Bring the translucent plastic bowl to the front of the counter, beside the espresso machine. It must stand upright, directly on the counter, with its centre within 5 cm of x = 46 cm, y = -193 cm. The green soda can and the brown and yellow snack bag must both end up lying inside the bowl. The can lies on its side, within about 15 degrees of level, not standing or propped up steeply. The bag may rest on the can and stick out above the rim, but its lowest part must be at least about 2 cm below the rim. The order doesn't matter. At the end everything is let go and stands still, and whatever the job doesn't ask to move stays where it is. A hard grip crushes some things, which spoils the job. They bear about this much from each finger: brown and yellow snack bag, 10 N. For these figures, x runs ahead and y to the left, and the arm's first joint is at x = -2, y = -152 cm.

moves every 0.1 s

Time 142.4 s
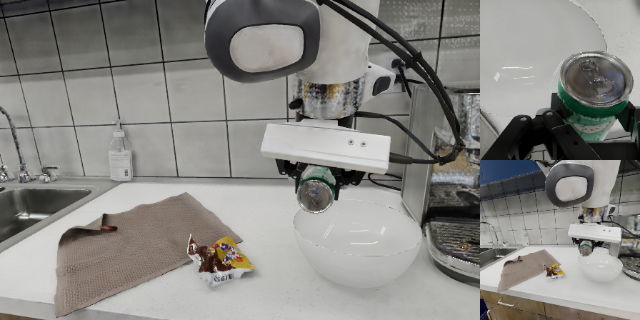C515 R532552365506589545406491532058e439434290

R535499493505493492490
R531498495504495492490
R524496499503496494490
R521495501502496495490
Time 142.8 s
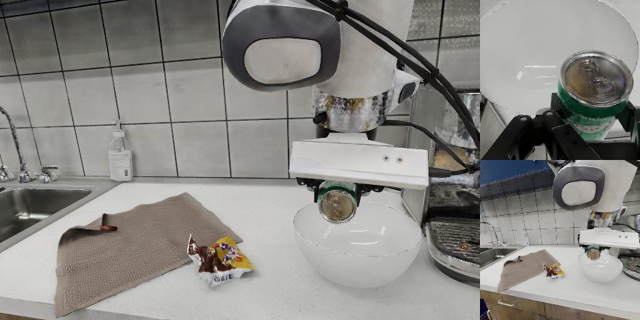C515 R538554362509587548404495528058e442435292

R519494502502497495490
R518494502503497496490
R518495501503497496490
R518495501503497496490
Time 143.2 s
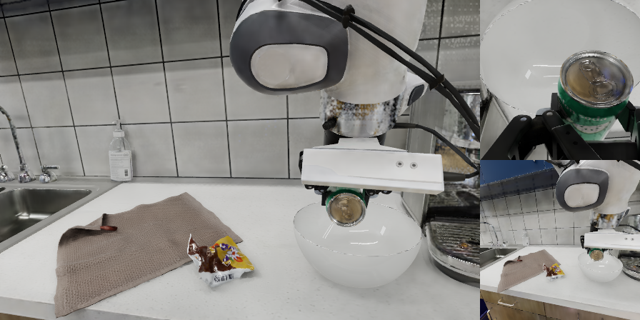C515 R541555361511586549403497526058e443436293

R517495501503497496490
R515494503503497497490
R512493504502498497490
R510492505502498498490
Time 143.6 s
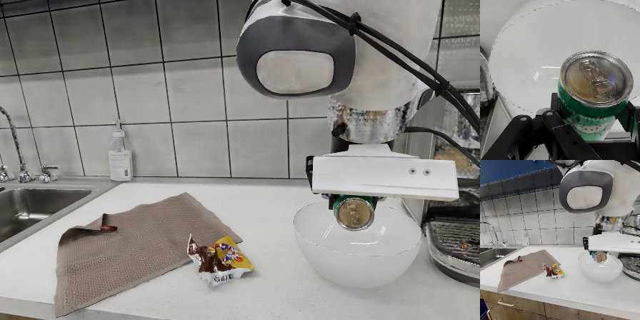C515 R543556360512586550403499525058e444437294

R508491506
R508491506
R508491506
R507491505
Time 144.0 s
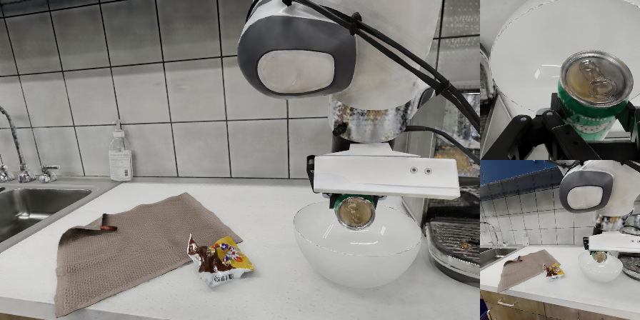C515 R544556360512586550403500524058e444437294

R506492504
R503495503
R501498502
hold
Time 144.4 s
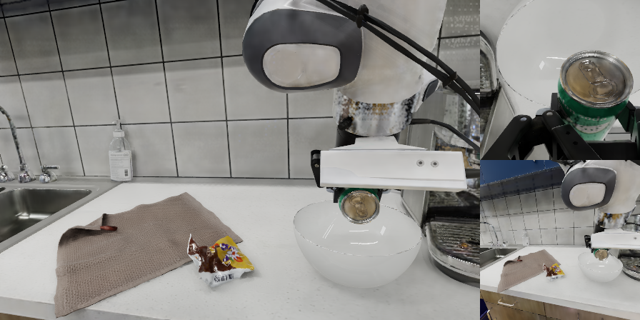C515 R546553361513585552403501523058e445437294

hold
hold
hold
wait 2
R500508501
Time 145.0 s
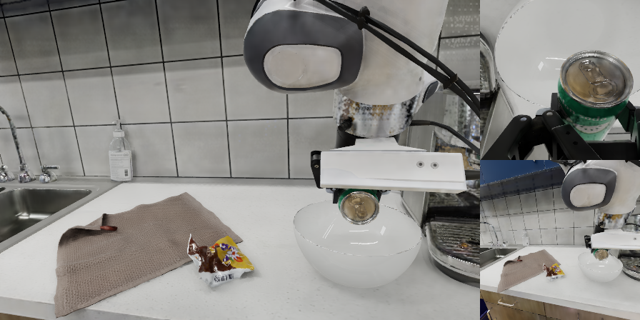C515 R545554362512585552403500523058e445437295

R500516502
R501531502
R503541502
R504540501
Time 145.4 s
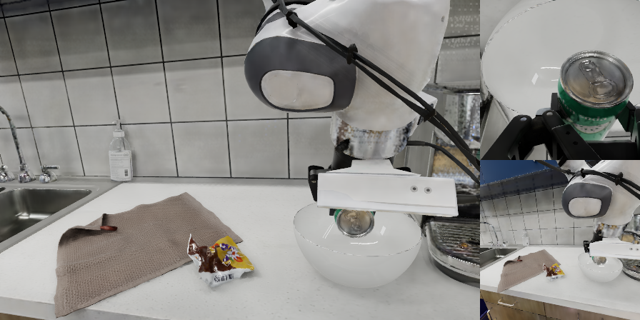C515 R544560363511584553403499523058e447439297

R506539500
R507533500
R507527499498501498490
R507520498498501498490
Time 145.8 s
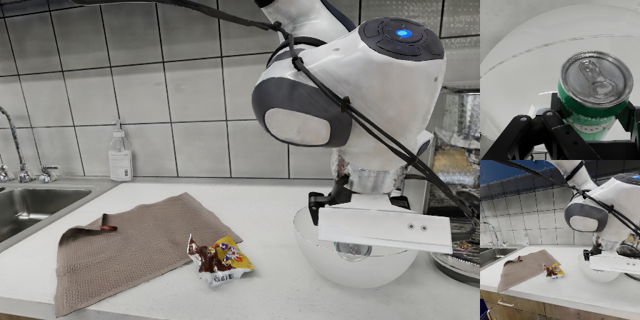C515 R544571363510584553403497522058e452443303

R506516498498501498490
R505513498498501497490
R505512498498501497490
R504510497498501498490
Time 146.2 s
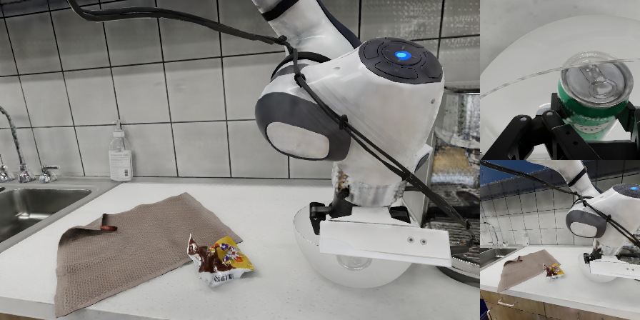C515 R545575363510584553402498522058e454445305

R504509496498501498490
R504509496498502498490
R504510496498502498490
R503510496498501498490
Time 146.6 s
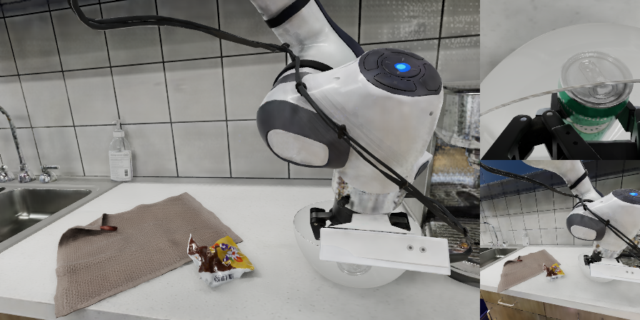C515 R545577364510584553403498522058e455447306

R503508496498501498490
R503505496498501498490
R503502496498501498490
R503501496498501498490
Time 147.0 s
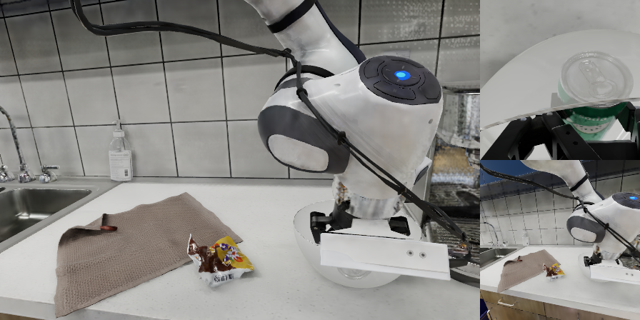C515 R545579364510584553402498522058e456447307

R503501496498501498490
R503501496498501498490
R502501497
R501501498
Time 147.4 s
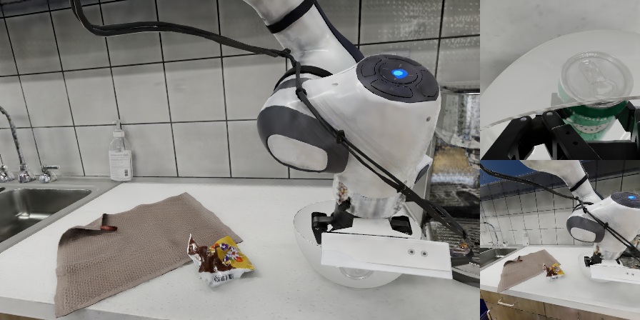C515 R546579363512585552403499523058e456447307

R499501498
hold
hold
hold
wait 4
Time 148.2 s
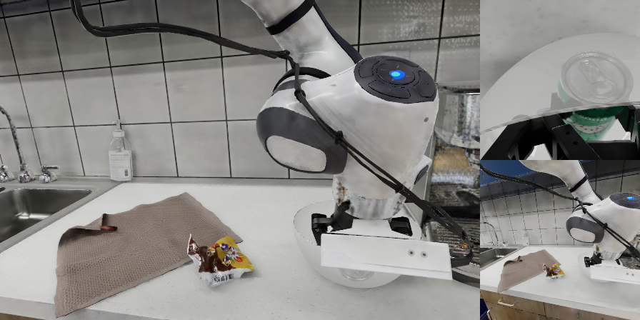C515 R546580363512585551403500523058e456448307

R499499500500500500514
R500499500500500500514
R500498500500500500514
R500498500500500500509
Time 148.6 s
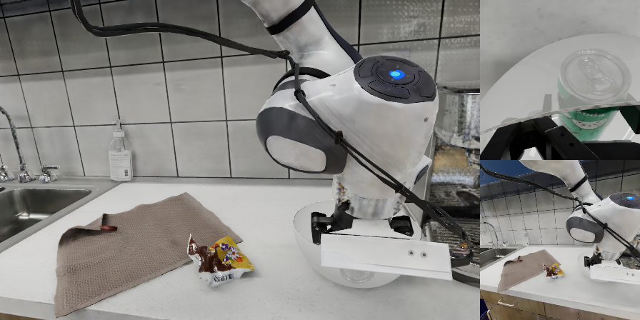C515 R546580363512585551403500523072e456447307

hold
hold
hold
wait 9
R498491497
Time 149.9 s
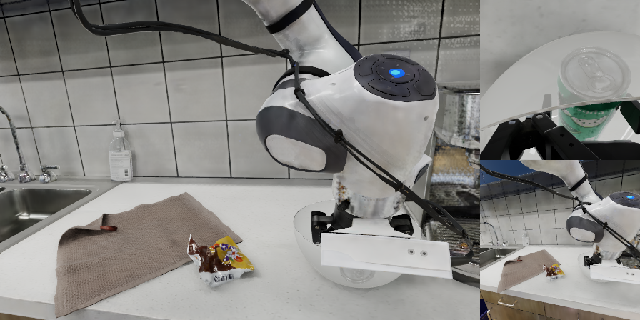C515 R546579363512585551403500523073e455447306

R498481494
R497461488
R495444484
R491430484502501501464
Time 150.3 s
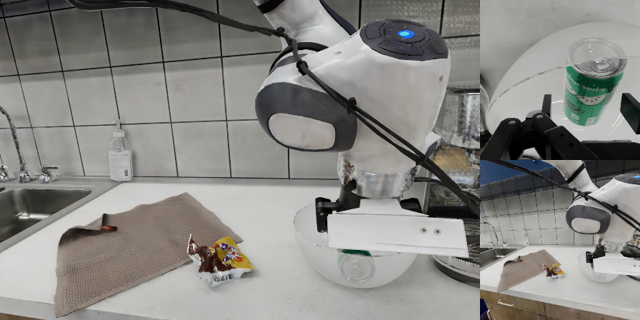C515 R547572360513586550402502522073e453444303

R486422485503501502464
R470438491501498499466
R457456496498495495476
R454476500496495494485
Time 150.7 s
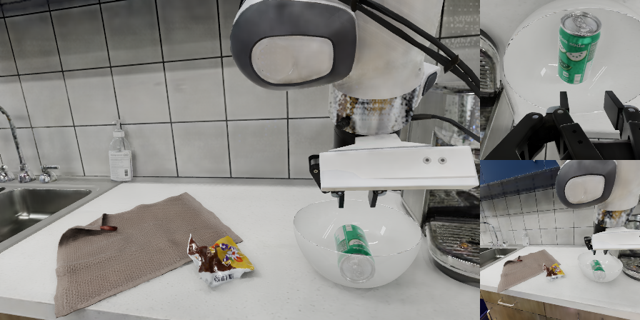C515 R544552356515585550402505520042e442435290

R451489502494494491494
R450496504493493489500
R454498503493493489500
R453497504493492489500
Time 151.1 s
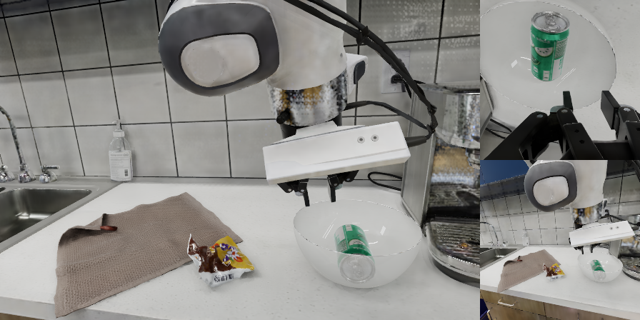C515 R528551358521588544402519509036e434431282

R453496503493492488500
R457495503494493488500
R455495503495493488500
R454495502495492487500
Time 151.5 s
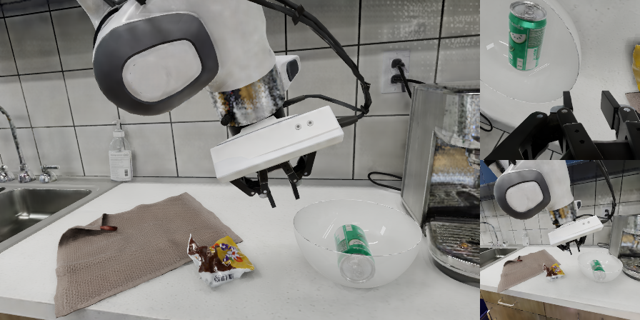C515 R517551360527588539405530498036e428429277

R459496500495493488500
R459496499494493488500
R459497498493494488500
R463497497494495488500
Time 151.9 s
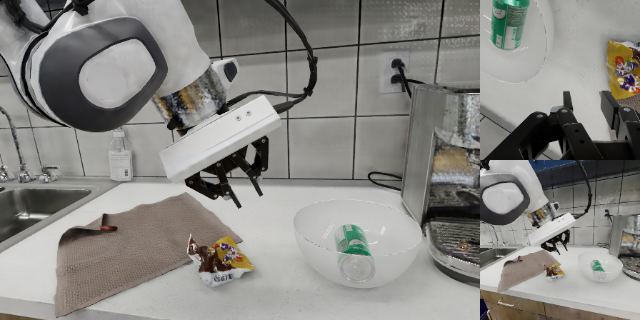C515 R501551363535586536411543484036e418429275

R463501497493495487500
R463504497493494486500
R467504497493495487500
R468509498493494487500
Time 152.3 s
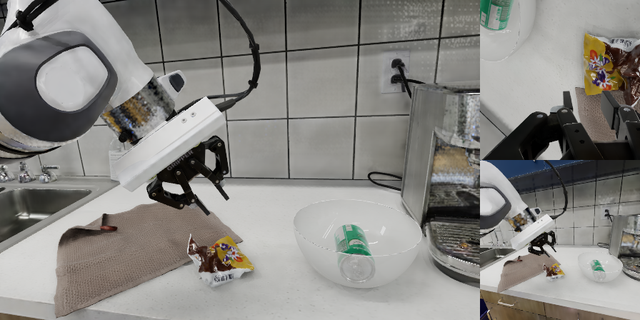C515 R487553364542584534419552472036e404430279

R469511499493494485500
R473512500494495486500
R478513500494496486500
R484511502495496487500
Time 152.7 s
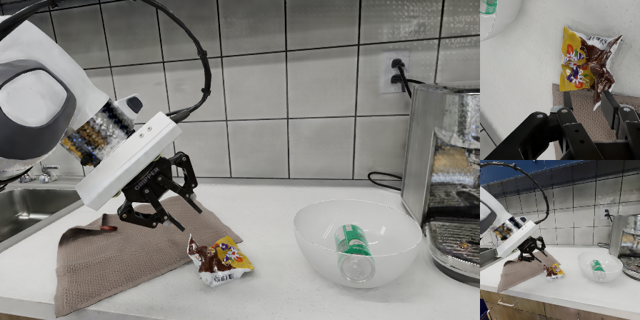C515 R476560363549581530429558460036e390435285

R489508504497497489500
R492506506499498491500
R494503508500498493500
R497500510501499495500
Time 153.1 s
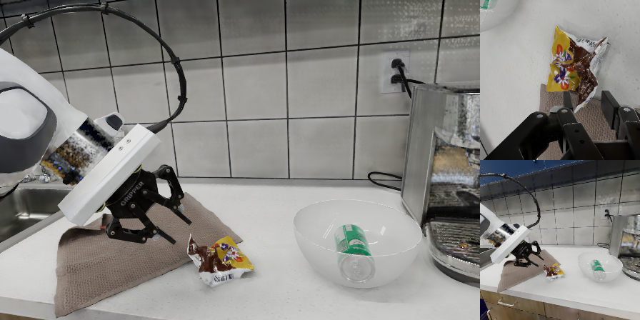C515 R473564362555579528436561454036e380440290

R497499511502500496500
R497499513502500496500
R495500513502499496500
R495500514503499496500
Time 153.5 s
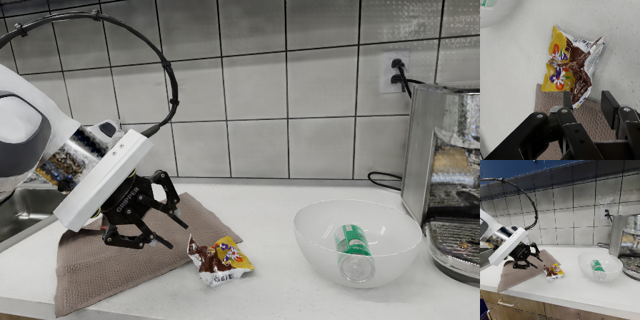C515 R471566362557577527439562451036e376443291

R495500514503499497500
R496498514503500498500
R498496514504501499500
R499495514504501499500
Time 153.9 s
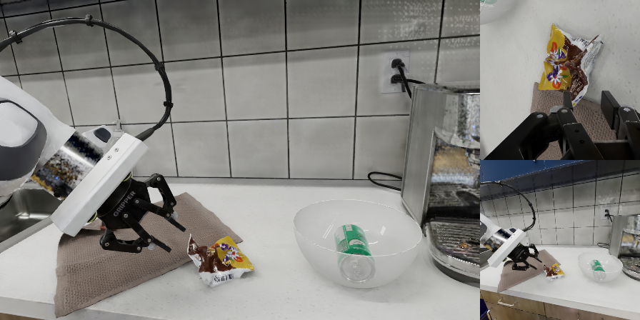C515 R470567362559576527441563449036e374445293

R499495514504501500500
R499494514504501500500
R499494514505501500500
R499495514504501500500
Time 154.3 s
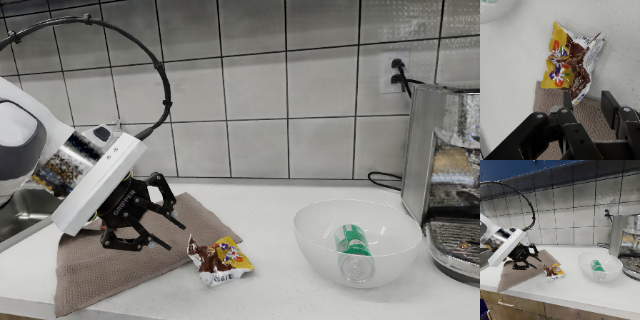C515 R470566363559575529441564451036e373446293

R499496511
R500497507
R500499503
hold
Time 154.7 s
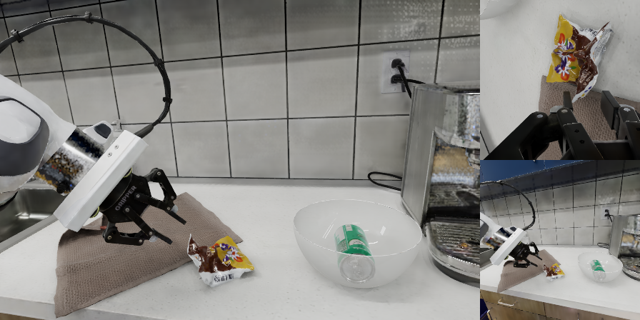C515 R470565366559575530441566452036e373446293

hold
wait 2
R502502498
R504504497500502500500
R505505497
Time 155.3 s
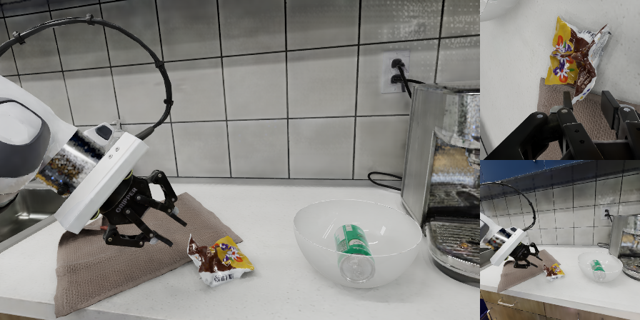C515 R471566365559575529441565453036e373446294

R505505497500502500500
R506505498501502500500
R505504499
R505504500501502500500
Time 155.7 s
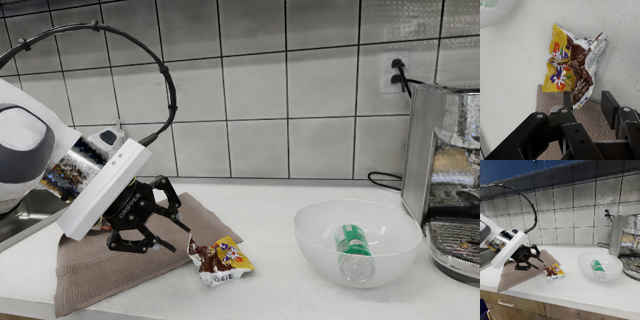C515 R472568363560575527439565454036e373447297

R506504500501502500500
R505504501
R506504502
R507503503501501500500
